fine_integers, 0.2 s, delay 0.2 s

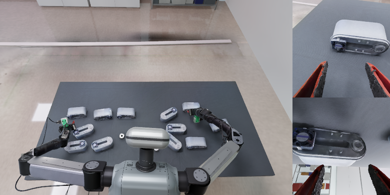R 596 -365 98, 58 15 -80, -26 96 -1, 57. L 418 611 90, 82 25 -51, 30 -96 0, 57. Camera -129 7 1303, 57 1 -82, 5 -100 2
59605,-36530,9802,-3333,24760,1036,5748,41791,61111,8989,-25837,-3948,-14662,5740

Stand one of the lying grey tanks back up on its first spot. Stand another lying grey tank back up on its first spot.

59596,-39228,9209,-2505,24871,715,5812,43420,62390,8646,-25951,-3561,-14762,5844
